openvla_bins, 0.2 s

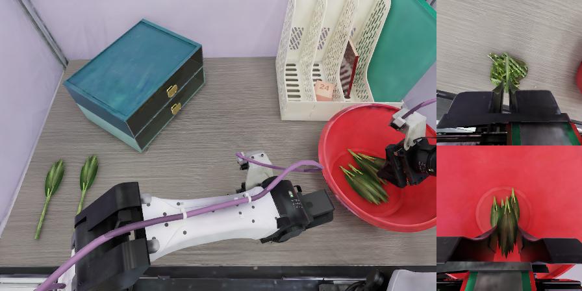R 416 56 672, -32 -7 95, 84 -48 25, 41. L 84 151 649, -14 -9 99, 97 -23 11, 7. Camera 707, -2 -50 -86

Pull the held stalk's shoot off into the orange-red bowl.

128 131 132 128 128 129 102 128 130 132 128 128 127 6
